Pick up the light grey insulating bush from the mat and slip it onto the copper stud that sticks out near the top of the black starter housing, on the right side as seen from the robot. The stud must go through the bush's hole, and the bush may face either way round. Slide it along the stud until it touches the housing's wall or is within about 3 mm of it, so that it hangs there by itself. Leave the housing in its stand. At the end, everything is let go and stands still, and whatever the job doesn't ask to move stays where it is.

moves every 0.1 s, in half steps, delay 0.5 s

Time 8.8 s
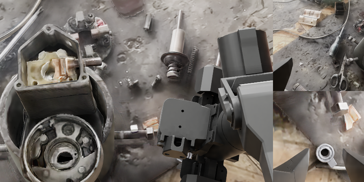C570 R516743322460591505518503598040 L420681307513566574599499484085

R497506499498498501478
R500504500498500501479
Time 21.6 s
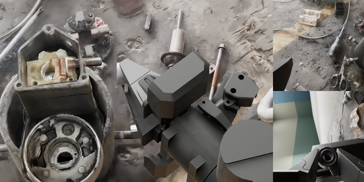C570 R496686331436513576499598482019 L420681307513566574599499484085

R495498507
R495500507
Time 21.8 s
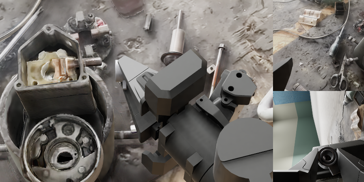C570 R496686332437513576499598482019 L420681307513566574599499484085

R497500506
hold
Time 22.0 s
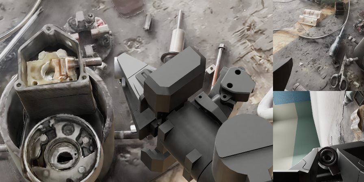C570 R496686333437513576499598482019 L420681307513566574599499484085

hold
hold
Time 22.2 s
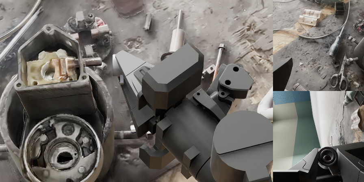C570 R495686333436513576499598482019 L420681307513566574599499484085

hold
hold
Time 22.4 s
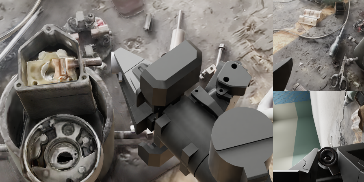C570 R495686334436513576499598482019 L420681307513566574599499484085

hold
R496502500
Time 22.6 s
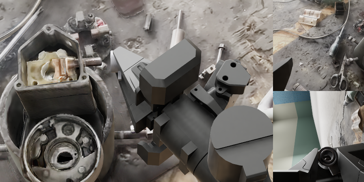C570 R494686334436513576499598482019 L420681307513566574599499484085

R493502499
R489502497
R489500497
R488500500
R493500499
R493500499
R493498499
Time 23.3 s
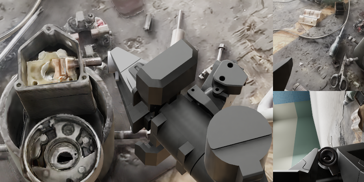C570 R494686334436513576499598482019 L420681307513566574599499484085

R490500499
R490500499
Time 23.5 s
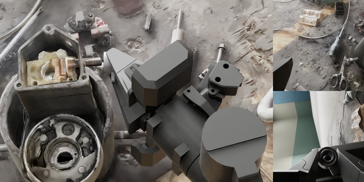C570 R492686334436513576499598482019 L420681307513566574599499484085

R491500500
R490500499
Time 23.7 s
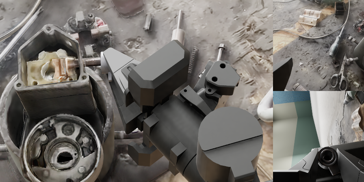C570 R492686334436513576499598482019 L420681307513566574599499484085

R493500499
R490500499
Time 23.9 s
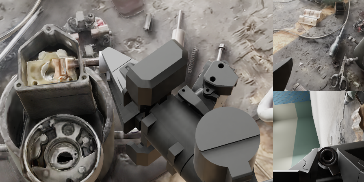C570 R491686334437513576499598482019 L420681307513566574599499484085

R490498499
R491498500
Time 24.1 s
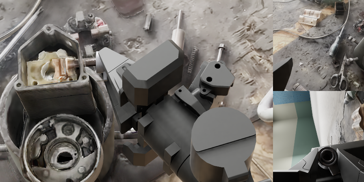C570 R490686334437513576499598482019 L420681307513566574599499484085

R495500499
hold
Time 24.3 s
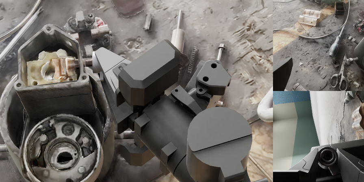C570 R490686334437513576499598482019 L420681307513566574599499484085

hold
hold
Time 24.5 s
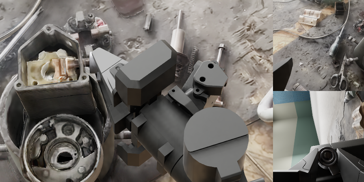C570 R489686334437513576499598482019 L420681307513566574599499484085

hold
R500500500500500500521
